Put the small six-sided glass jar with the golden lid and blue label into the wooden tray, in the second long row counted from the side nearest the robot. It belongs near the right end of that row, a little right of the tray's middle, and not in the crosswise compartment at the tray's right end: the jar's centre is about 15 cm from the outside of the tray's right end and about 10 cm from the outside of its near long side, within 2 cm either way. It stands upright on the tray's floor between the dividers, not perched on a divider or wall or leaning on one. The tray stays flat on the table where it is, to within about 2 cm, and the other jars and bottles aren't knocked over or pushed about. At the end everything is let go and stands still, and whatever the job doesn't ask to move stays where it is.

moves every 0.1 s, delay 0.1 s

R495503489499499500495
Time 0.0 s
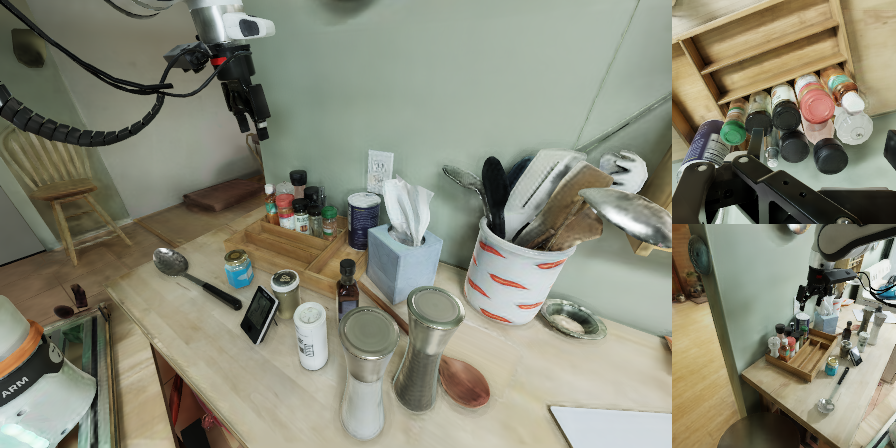C530 R454531397508599512435496576088e368454300

R491506478
R486515467498498501492
R483522458497496501500
R481525454497495501500
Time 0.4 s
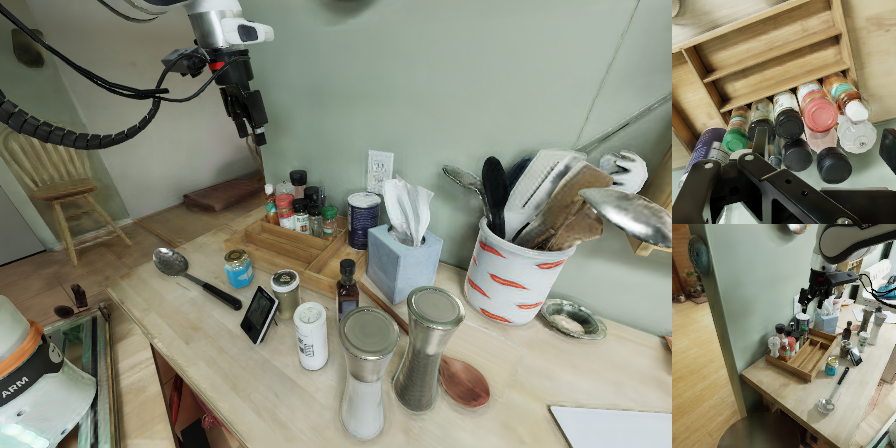C530 R453534394506599510435496576081e367454299

R481529454497495501496
R482531456497495501500
R483533458497494500500
R489524468498495499500
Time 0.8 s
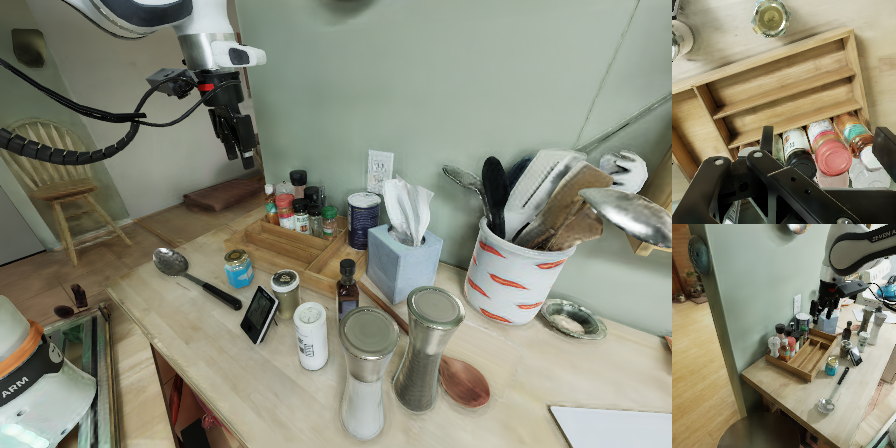C530 R447543383502600506433497574075e363455294

R490526470499495499495
R491529470499495499495
R490534467498494499500
R493527473498495498500
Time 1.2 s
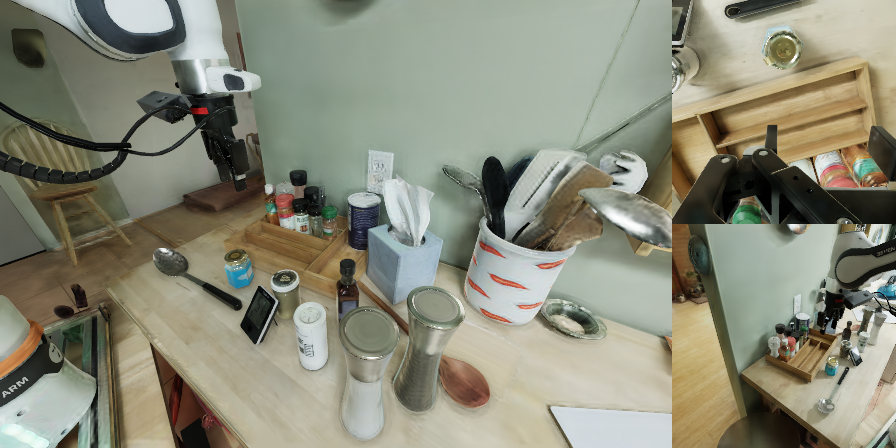C530 R444552376500600503430498572070e361456292

R493529474499495498500
R494530476499496498500
R495532475499496499500
R496527478499496499500
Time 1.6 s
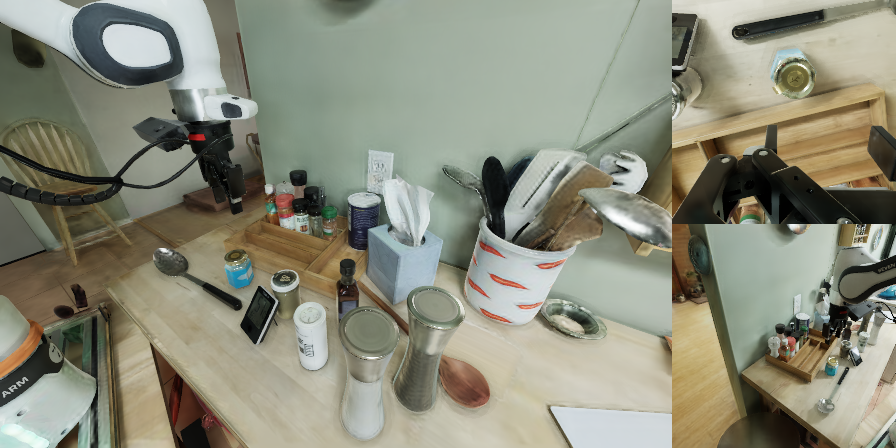C530 R441562370499600500428499570070e360456291

R498524483500497498500
R501521487501497498500
R502519489501498498500
R503517490
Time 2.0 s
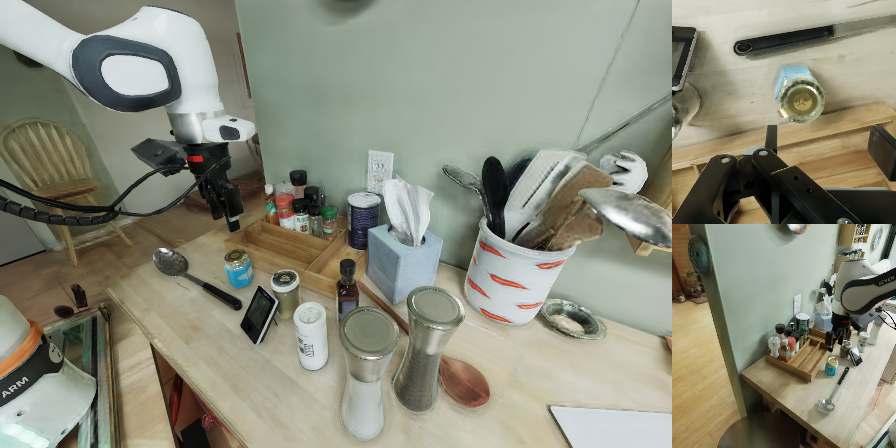C530 R440569367498600500427499568070e361456291

R503515492
R504513493
R504512493
R504511494
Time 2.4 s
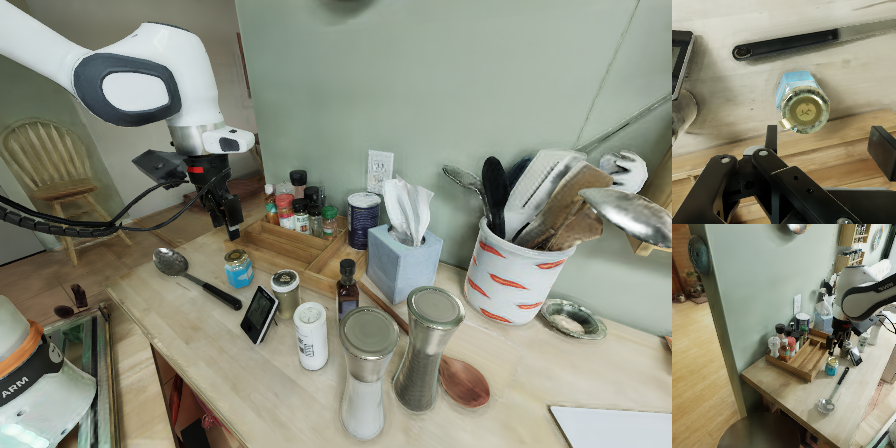C530 R439573366499600500427499569070e361456292

R504511494
R505510494
R505507494
R505504495
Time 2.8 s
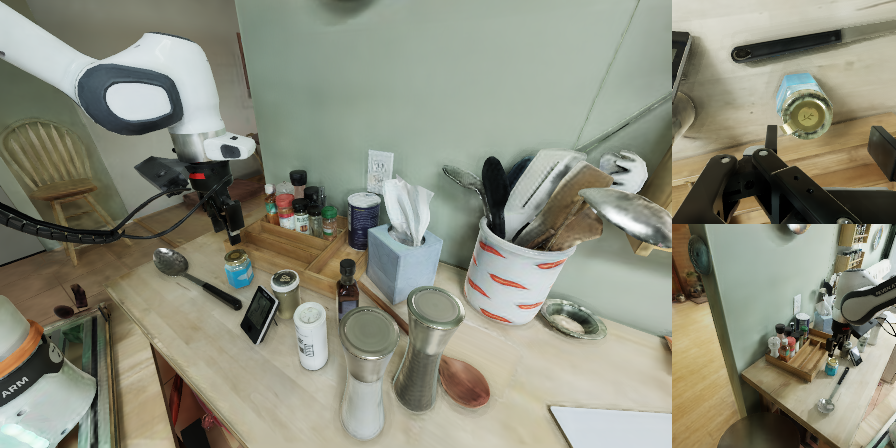C530 R439576366499600500427499569070e362455293

R504502495
R504501495
R504501494
R503501495
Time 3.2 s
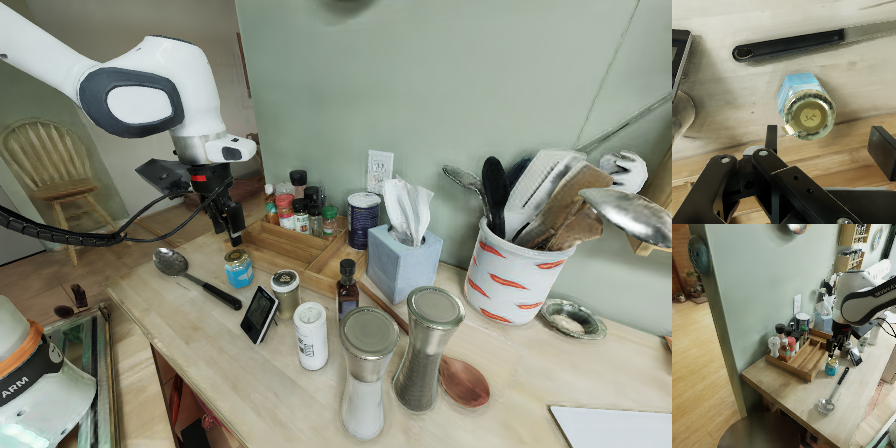C530 R440577365499600500427499568070e363455293

R501500497
hold
hold
hold
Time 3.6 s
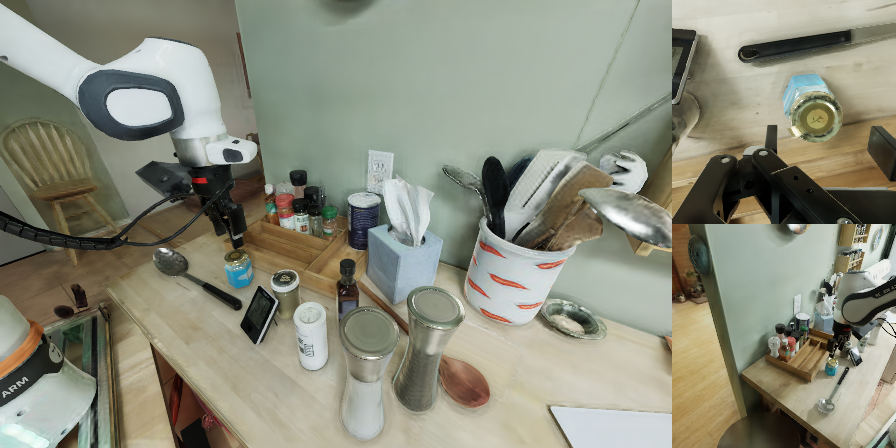C530 R440577364500600500426500567070e363455293

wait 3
R499508500500498500500
R499517501500496500500
R499517501500497500500
R499520502499497500500
R500521503
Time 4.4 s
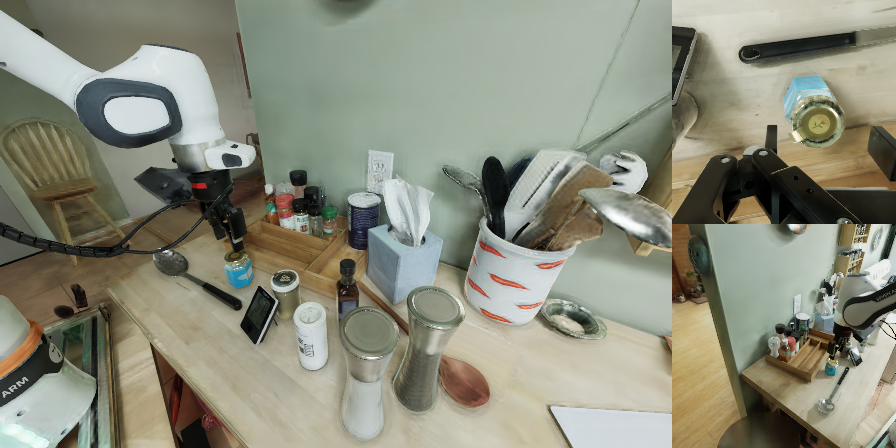C530 R440579364501600501424500566070e363455293

R500522504499497501500
R500519505499498501500
R500517505
R500516505
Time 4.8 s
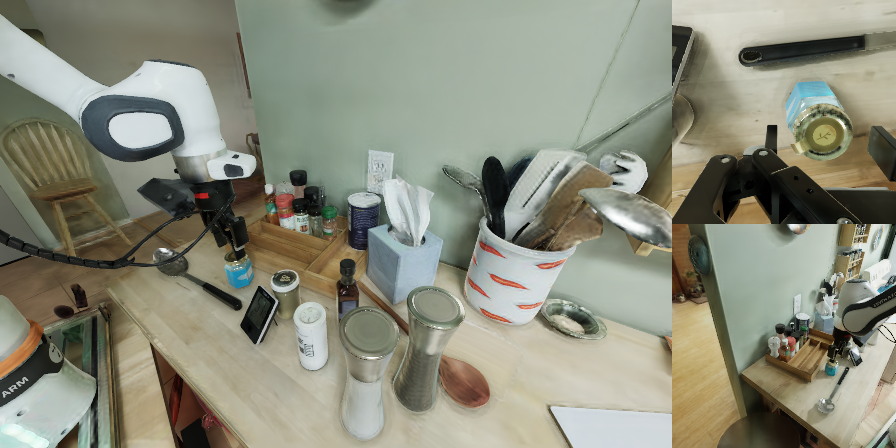C530 R440584363501600501423501564070e365455295

R500515505
R499515505
R499514505
R499514505
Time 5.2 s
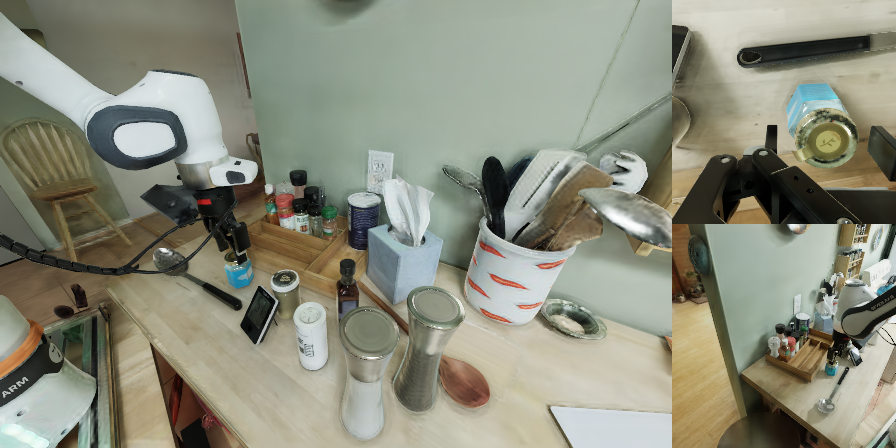C530 R440587363501600501423501564070e367454297

R499511505
R499508505
R499506505
R499505505
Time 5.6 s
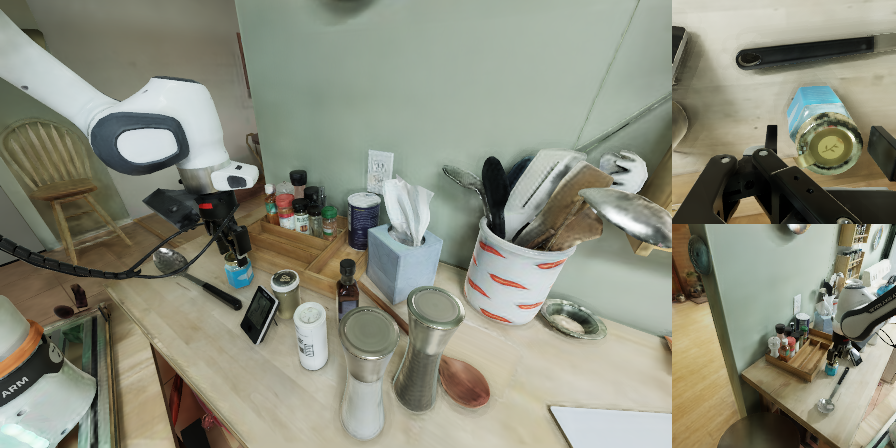C530 R440589363501600501423501564070e369454298

R499505506
R499505506
R499505505
R500503504
R501501504
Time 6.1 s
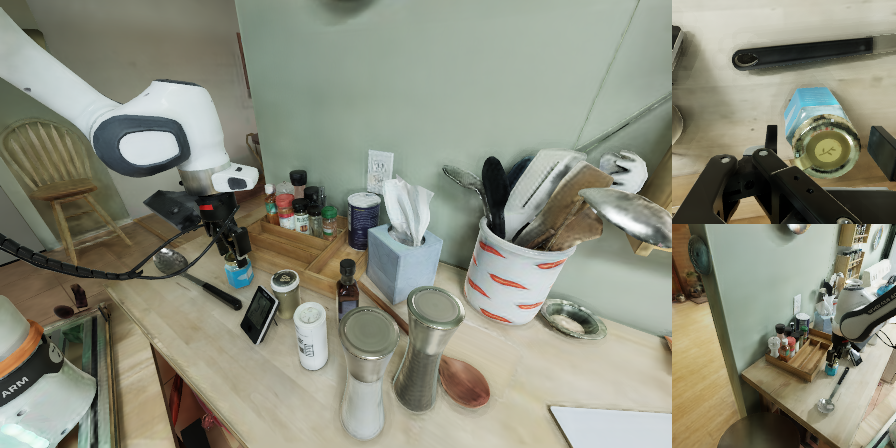C530 R440590364501600500423501563070e370454299

R502499503
R502499502
hold
hold
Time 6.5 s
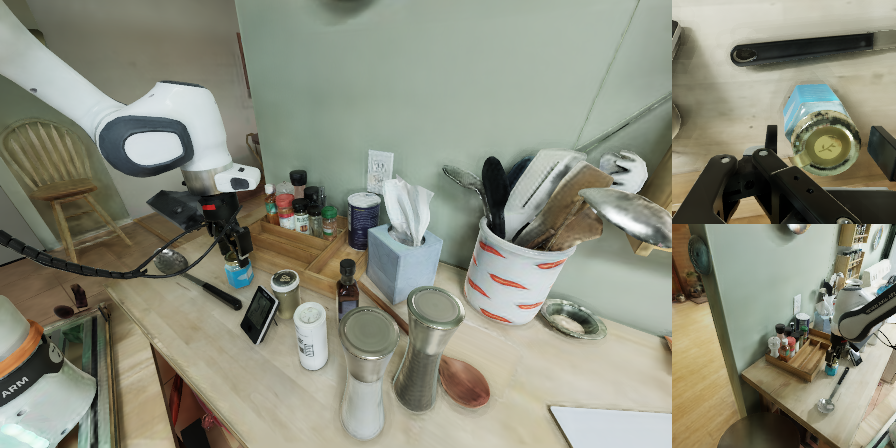C530 R440590365501600500422500563070e371454300

hold
hold
R499499499500500501460
R499499499500500501460
R499499499500500501460
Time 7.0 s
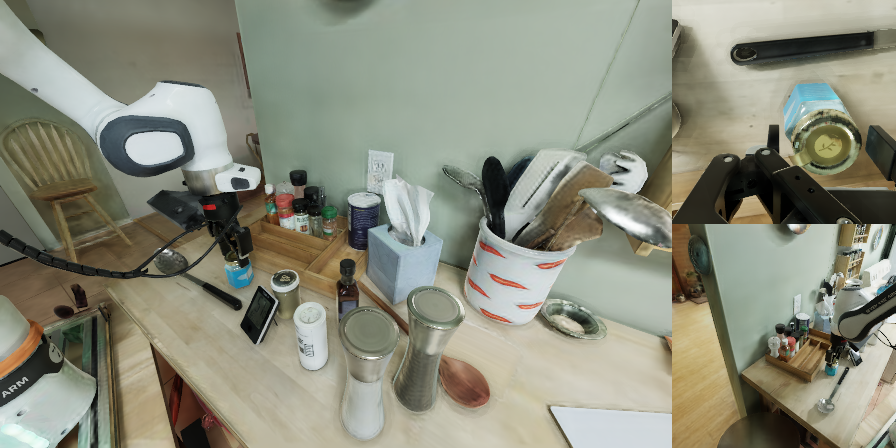C530 R440590365501600500422500563062e371454300

R499499499500500501460
R499499499500500501460
R499499499500500501460
R499499499500500501460
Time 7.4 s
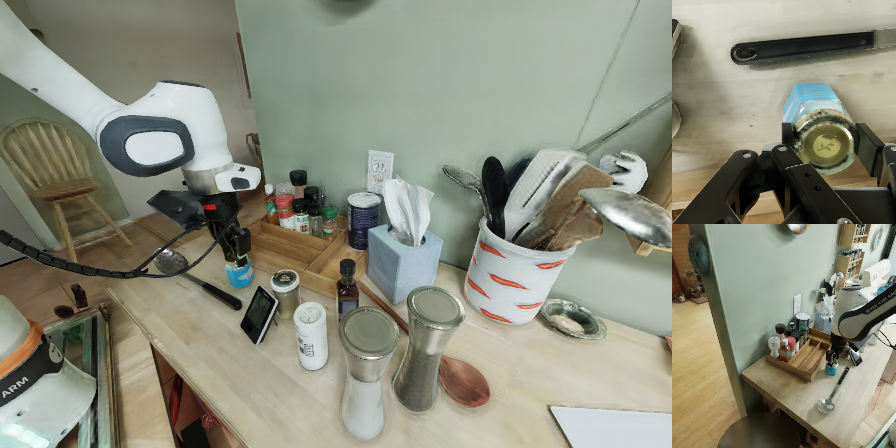C530 R440590365501600500422500563050e371454300

hold
hold
hold
hold
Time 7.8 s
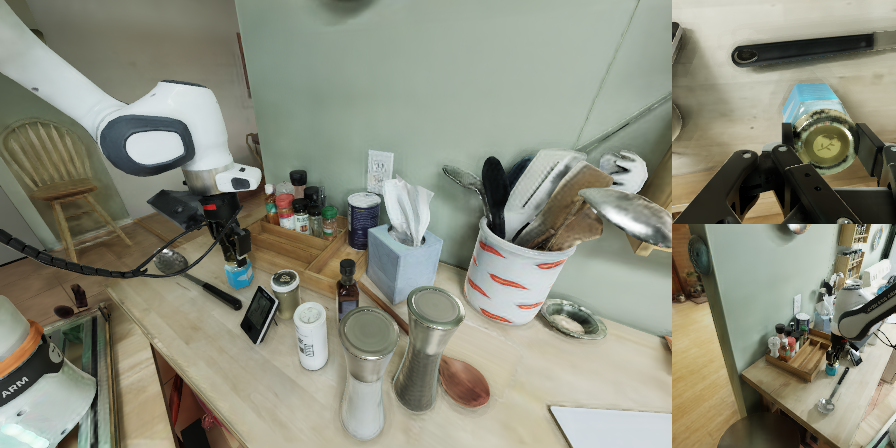C530 R440590364500600500423500563050e371454300

R499492501
R499485501
R500470502
R502457503
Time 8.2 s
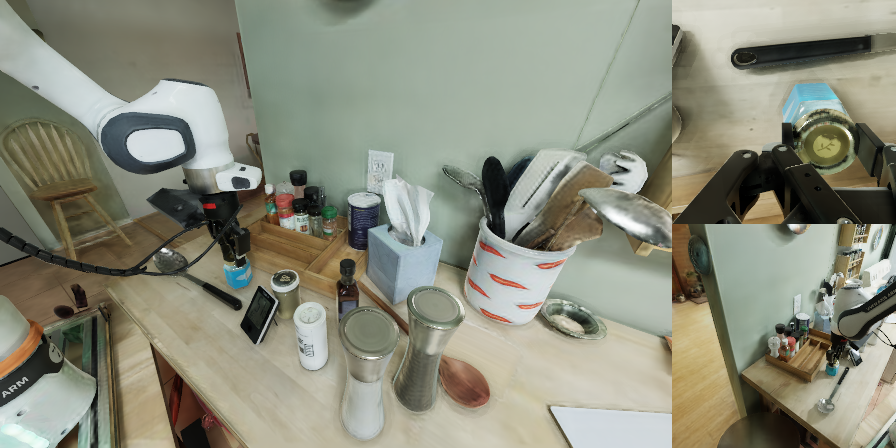C530 R440589364499600499423500563050e370454300

R509442506
R515433508502498498490
R529438515502496497490
R542446520501495497490
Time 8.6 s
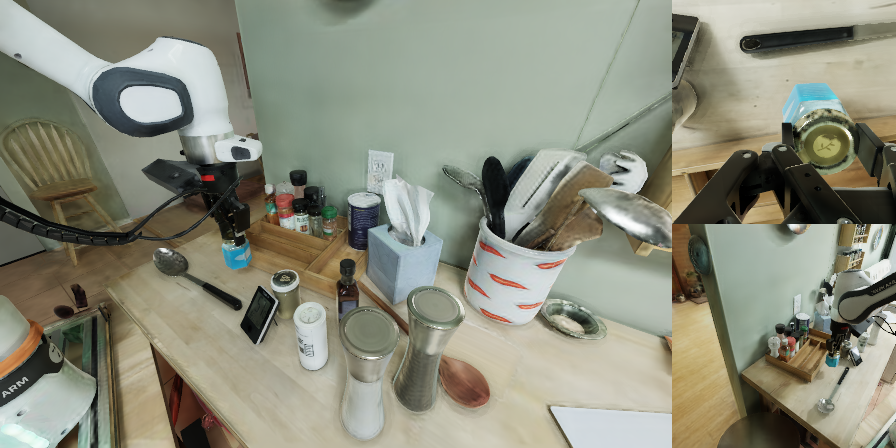C530 R443574367498600499422499563050e366455295

R548466522500495498490
R551483522499495499490
R552496522498496499490
R553506522497496500490
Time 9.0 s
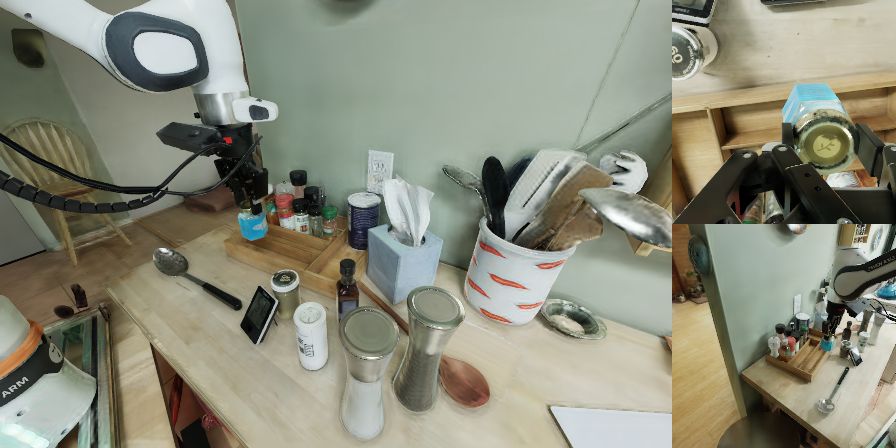C530 R453561373500600503420499560050e369454297

R554511523497496500490
R554513523497496499490
R552518523498496499490
R547521521498497498490
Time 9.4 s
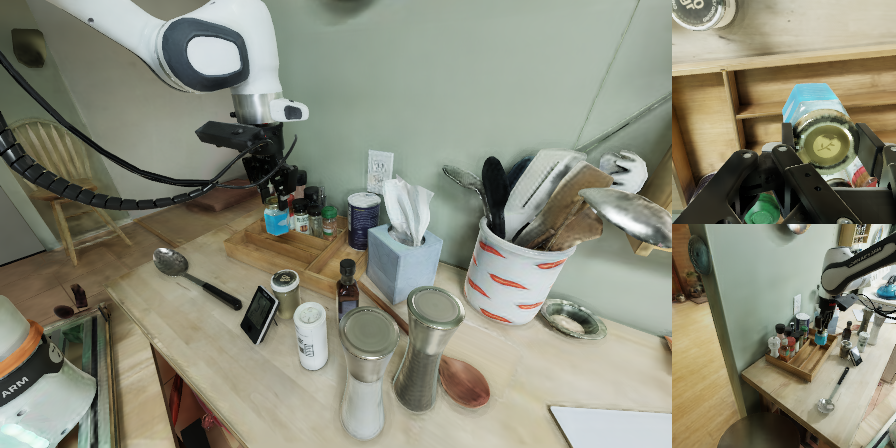C530 R466563379499600501418498557050e380454306

R542522519499497498490
R534519515499498498490
R527519511
R521518508
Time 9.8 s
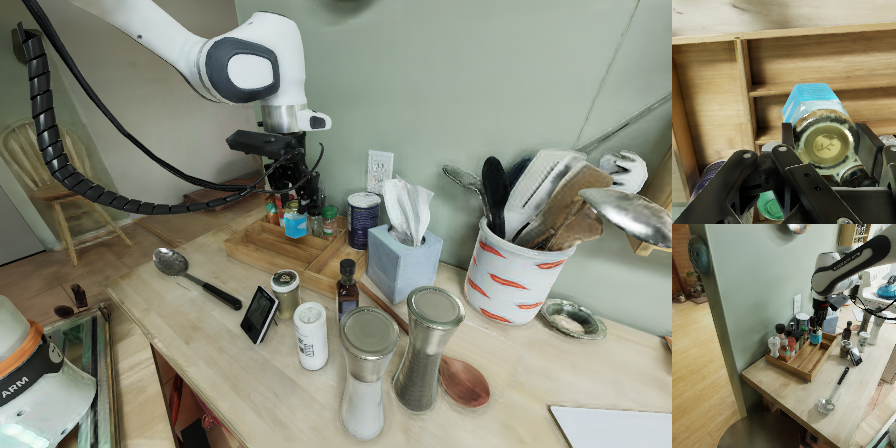C530 R474568383498600500417499556050e388455314

R518518506501499497490
R515516505501499497490
R514514504501499497490
R513511504501499497490
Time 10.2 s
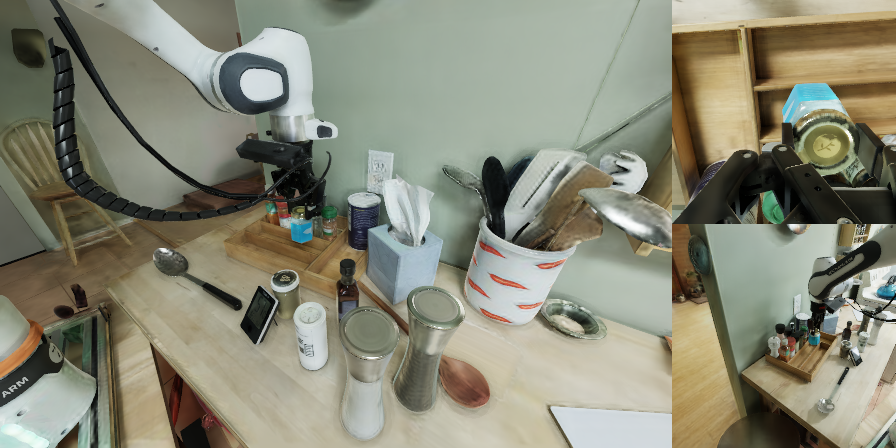C530 R477573385498600499417499556050e392457318

R512511503501499497490
R511511503
R510512502
R509510502
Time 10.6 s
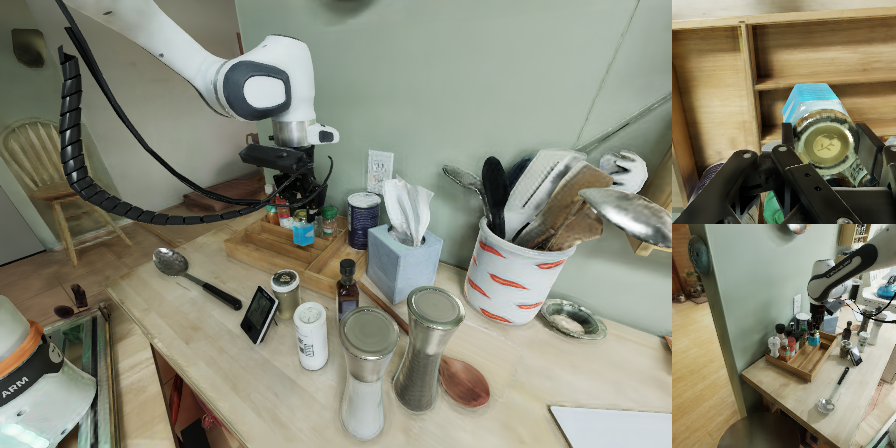C530 R477575385499600499417500555050e394457319

R509508502
R508505502
R508504502
R508504501
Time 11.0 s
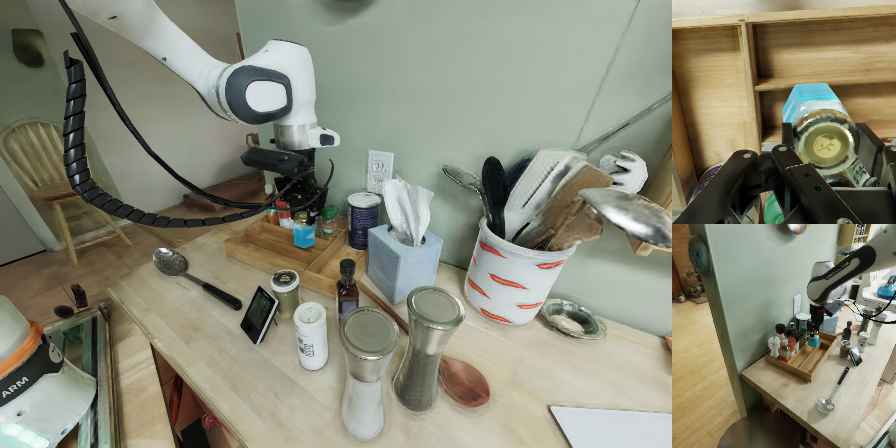C530 R478577385499600499417500555050e395457320

R508504501
R506504501
R504503500
R501502500
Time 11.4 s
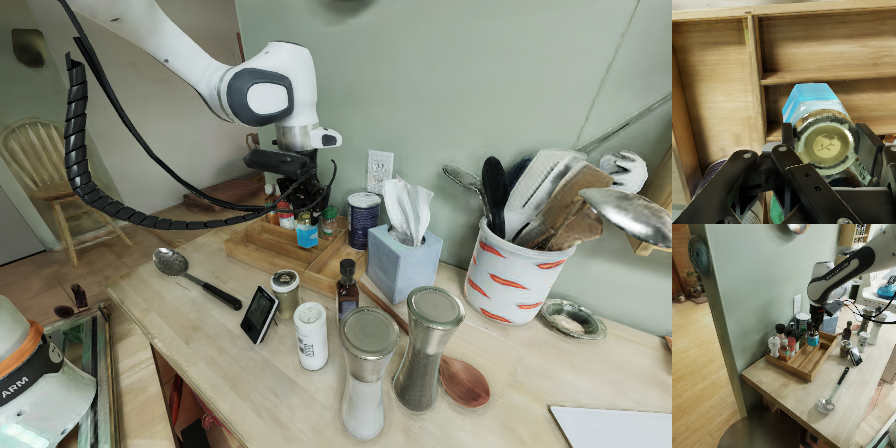C530 R480577386500600500417500555050e395458320

hold
hold
hold
hold
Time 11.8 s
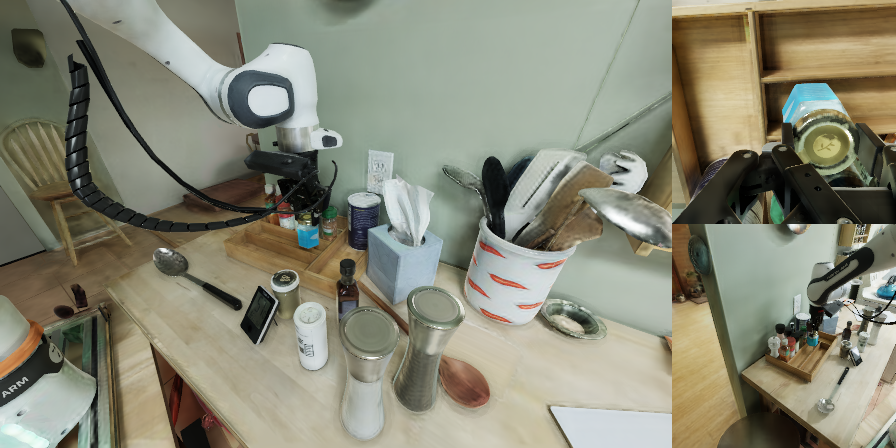C530 R480578386501600500416500555050e395458321

hold
hold
hold
hold
hold
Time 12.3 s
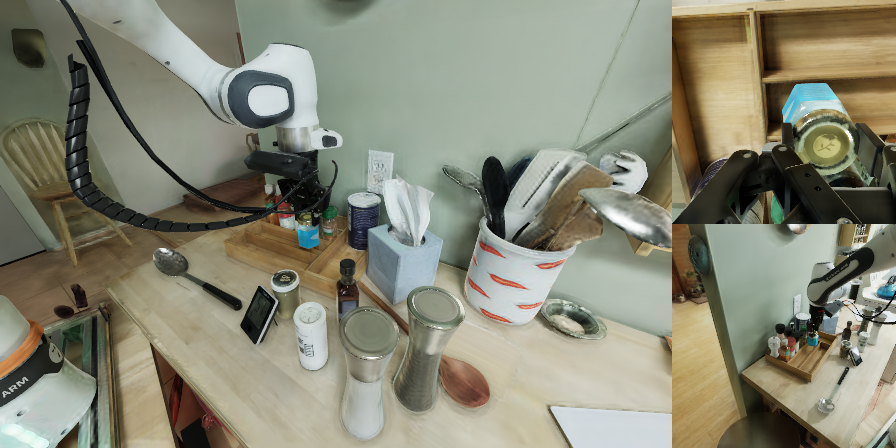C530 R480578386501600500416501554050e395458321

hold
R500498502
R500498504
R500498504
R501498503
R501498502
R501498502
R501498502
R501498502
R501498502
R501498502
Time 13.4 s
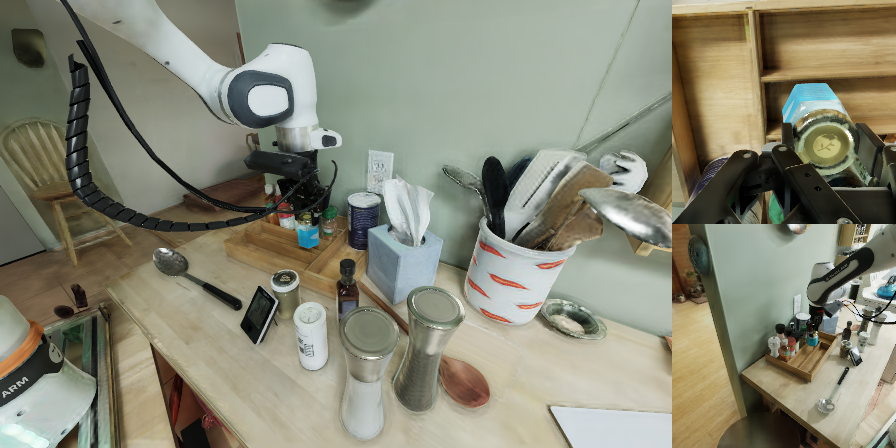C530 R480578386501600500416501554050e395458321

hold
hold
hold
hold
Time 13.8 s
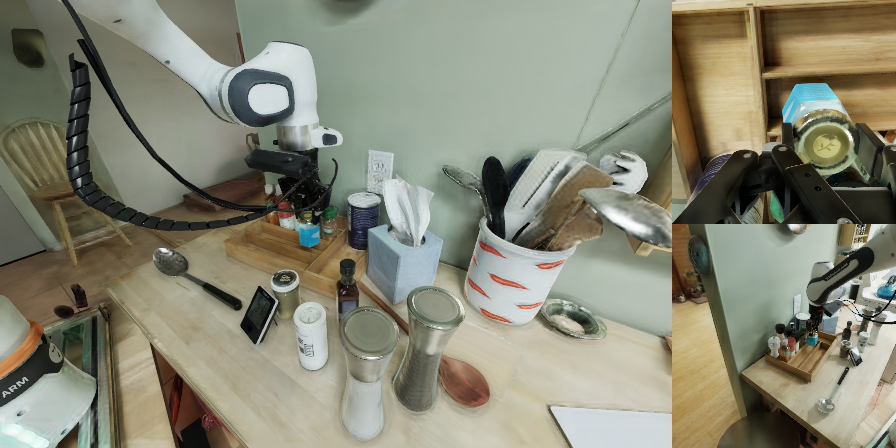C530 R480577387501600500416501555050e395458321

hold
R498503499
R498505499
R498508499
R498511499
R499516499
R499519499
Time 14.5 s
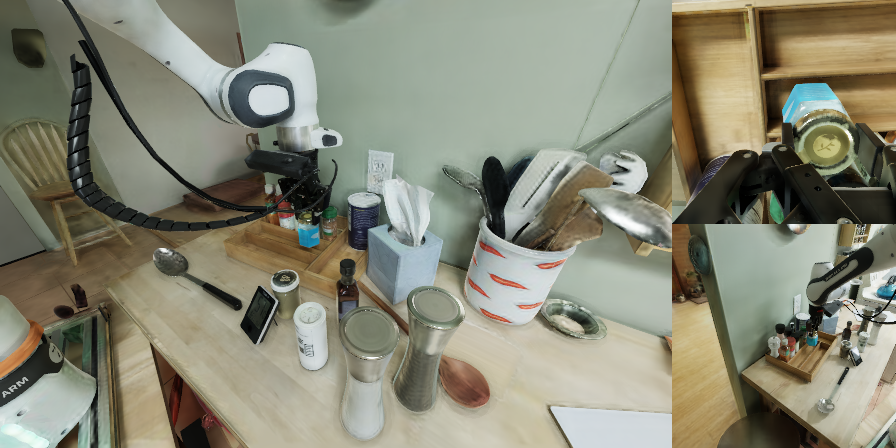C530 R480578387501600500416501555050e396458321

R500521500
R500520501
R500517501
R500515501
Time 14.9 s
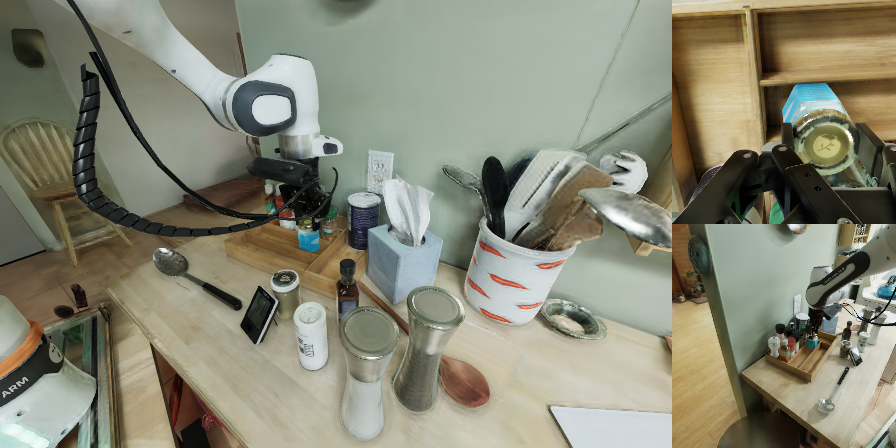C530 R480582386500600499416501555050e397459322

R500514501
R500513501
R500513501
R499513501
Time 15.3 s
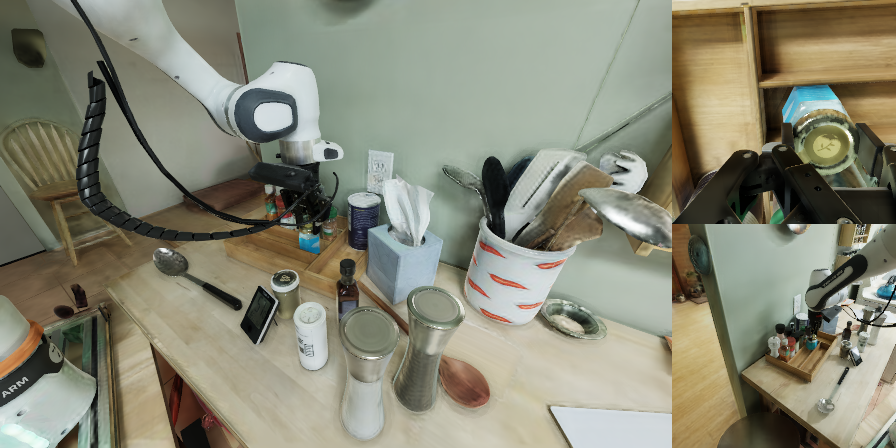C530 R480585387500600499416501555050e399459324

R499511500
R499510500
R499508500
R499507500
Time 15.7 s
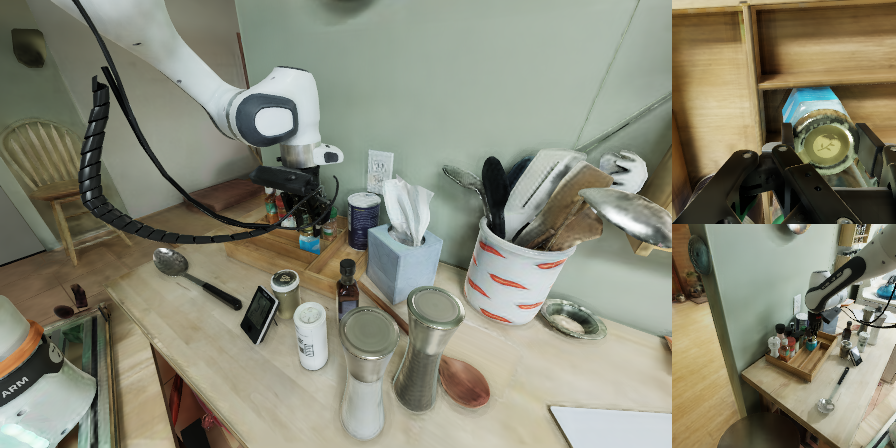C530 R480586387500600499416501555049e399460324

R499506500
R499506500
R499505500
R499504500
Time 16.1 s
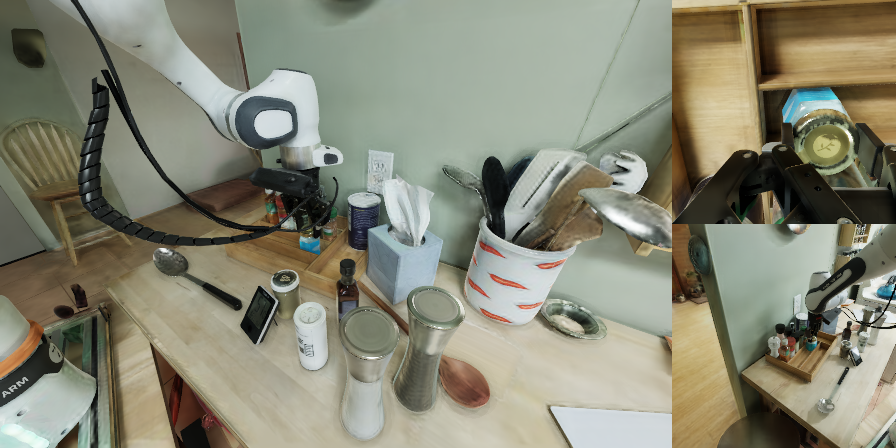C530 R480587387501600499416501555049e400460324

R499502501
hold
hold
hold
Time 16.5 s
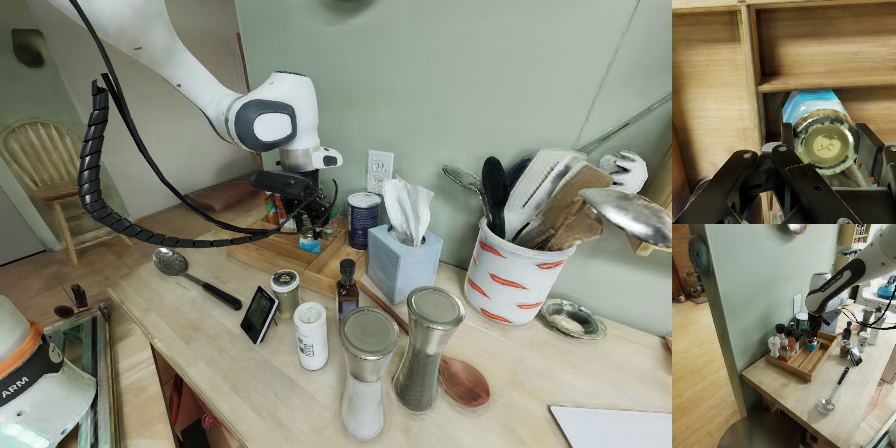C530 R480588386501600499416501555049e400460324

R500500501501500501519
R500500500501500501519
R500500500501500501519
R500500500500500501512
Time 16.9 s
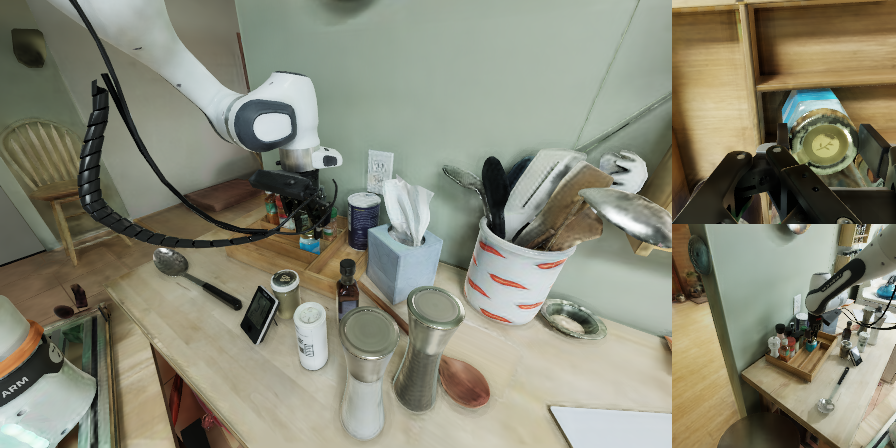C530 R480588387501600500417501555060e400460324

hold
hold
hold
hold
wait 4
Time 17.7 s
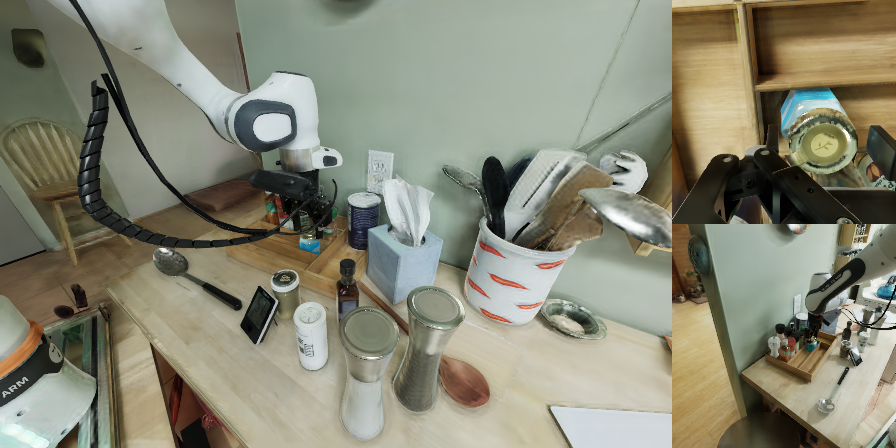C530 R480588387501600500417501555068e400460324

R501492499
R501485499
R501468499500500500510
R499453499500500500510
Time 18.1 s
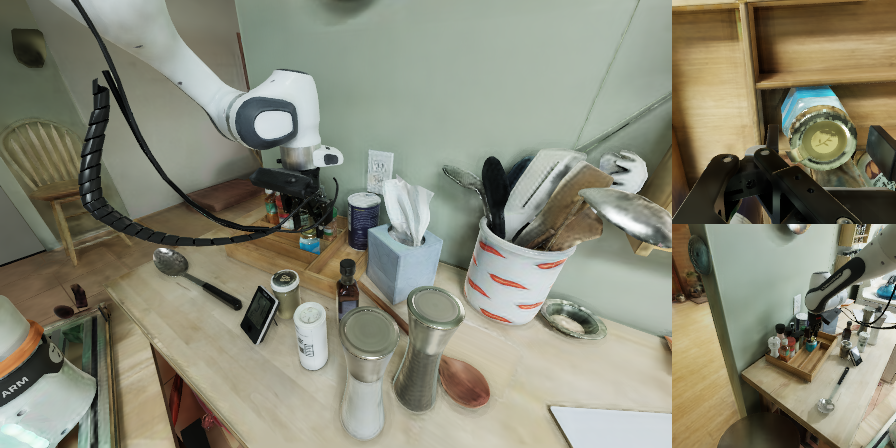C530 R480586387500600500416500555069e399460324

R498441497500500499518
R497435496500500499510
R497445495500500499509
R497457494
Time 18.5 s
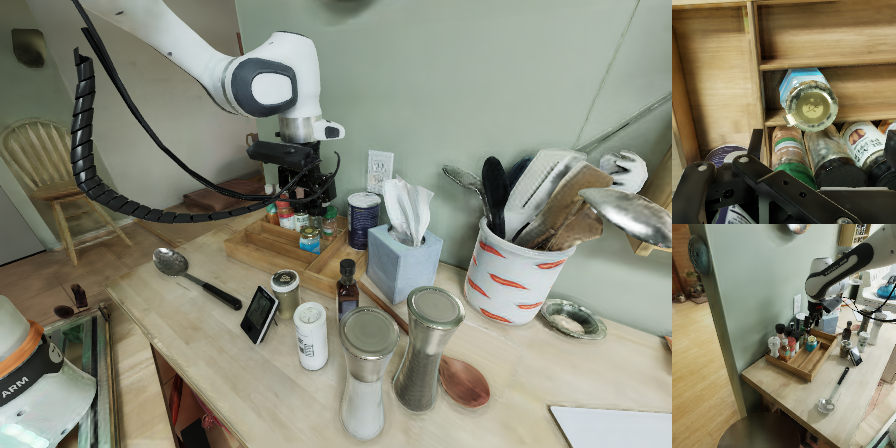C530 R481571388500600500416500555088e395458320

R498475493
R498489494
R499497494
R500499494
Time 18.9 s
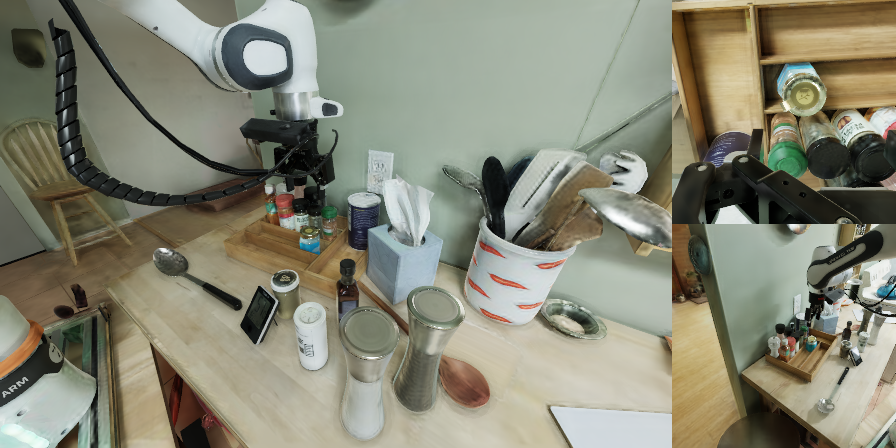C530 R480563388500600501416499555088e392456317

R500499495
R500499495
R500499495
R500499495
R500499496
R500498496
R499499497
R499499498
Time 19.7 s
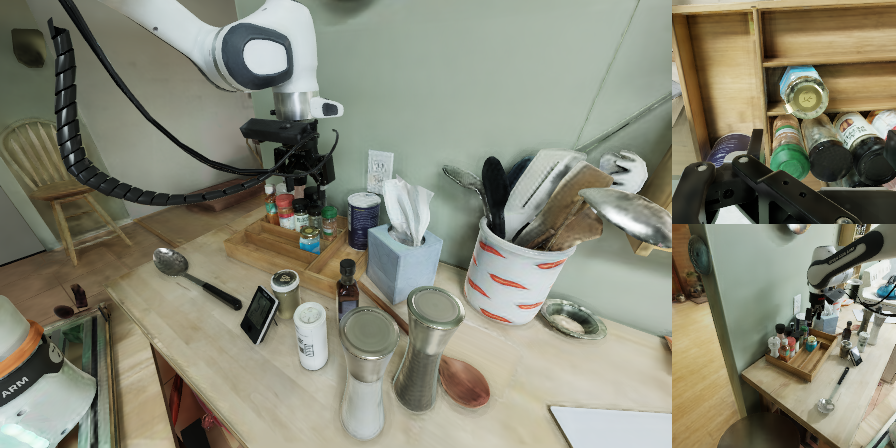C530 R480563387500600500416500554088e392456317

R499500498
hold
hold
hold
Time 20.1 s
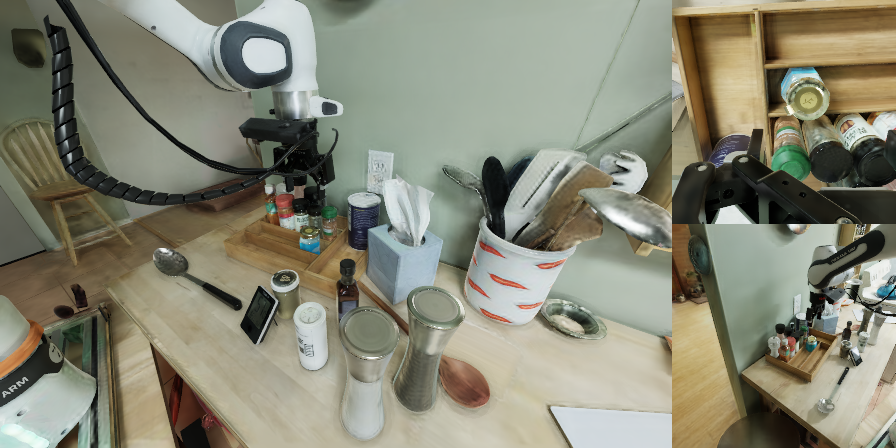C530 R480563387500600500416500554088e391456317

hold
hold
hold
hold
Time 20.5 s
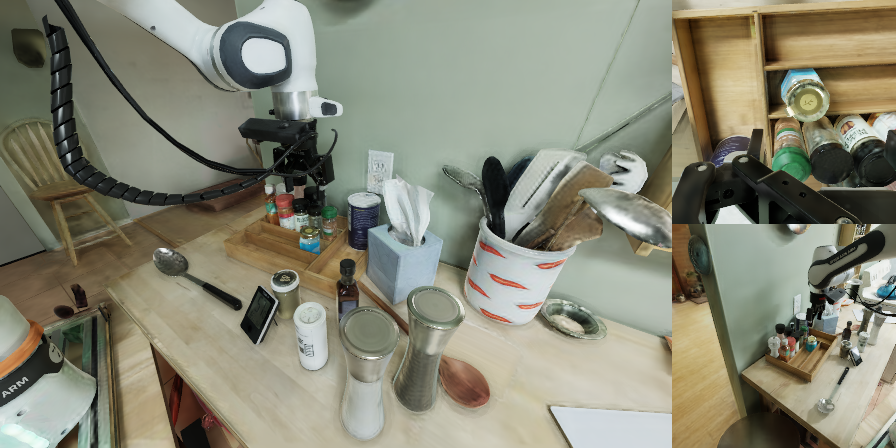C530 R480563386500600500416500555088e391456317

hold
hold
hold
hold
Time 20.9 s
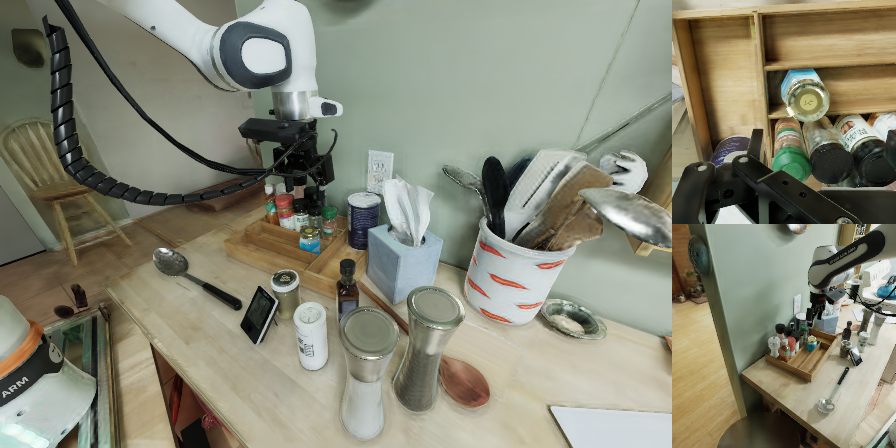C530 R480563386500600500416500555088e391456317

hold
hold
hold
hold
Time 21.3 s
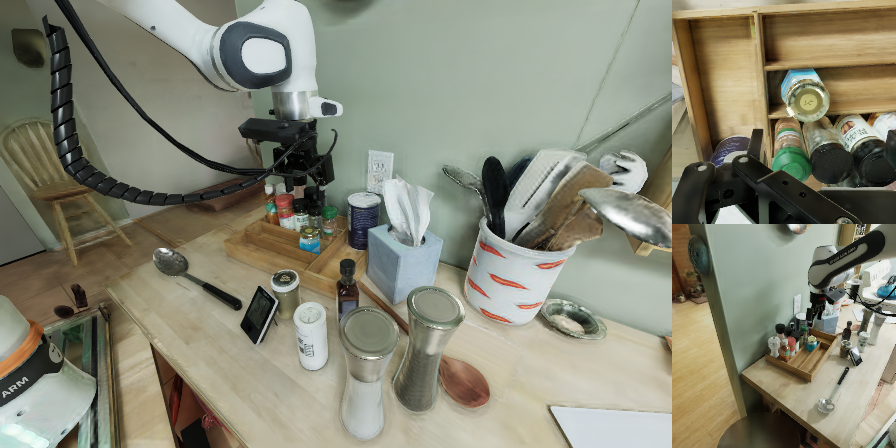C530 R480563386500600500416500555088e391456317

hold
hold
hold
hold
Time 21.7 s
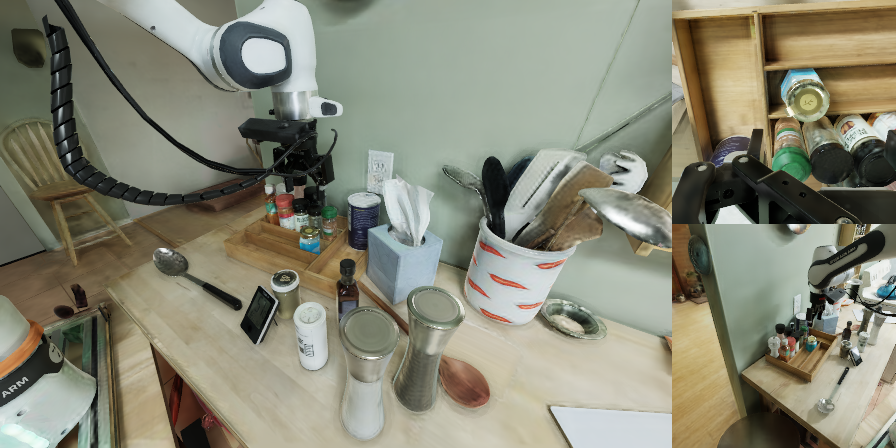C530 R480563386500600500416500555088e391456317

done
